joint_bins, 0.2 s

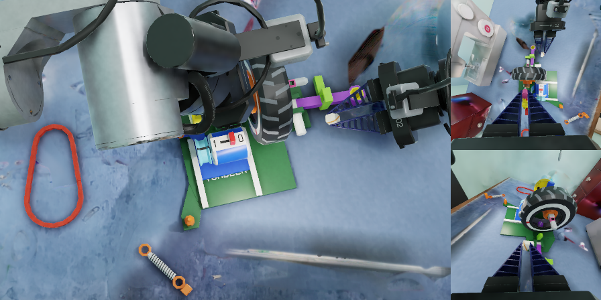R joints 105 -157 -86 -52 -170 77 137, 415 -191 96, -10 86 -49, 95 23 22, 17. L joints -100 50 -61 -105 84 73 85, 416 -42 255, 33 -41 -85, -94 -25 -25, 13. Camera 155 -2 858, 27 -3 -96, -1 -100 3

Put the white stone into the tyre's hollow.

146 118 114 140 101 127 134 0 128 128 128 128 128 128 128 0
